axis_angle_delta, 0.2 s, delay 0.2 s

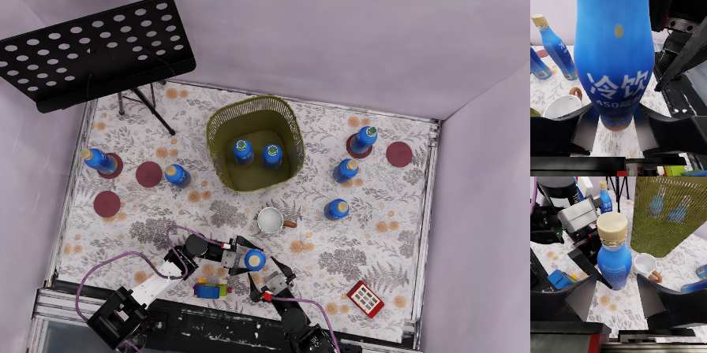R 233 -62 225, 70 67 -25, 69 -72 1, 74. L 250 -44 153, -6 -100 -8, -100 6 2, 52. Camera 300 -60 1547, 14 2 -99, 16 -99 0

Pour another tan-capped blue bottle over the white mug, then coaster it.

right position: 0.0 0.5 0.7; rotation: 0.09 -0.42 0.90 1.4; gripper: 7.5
left position: 0.0 0.0 0.0; gripper: 1.1
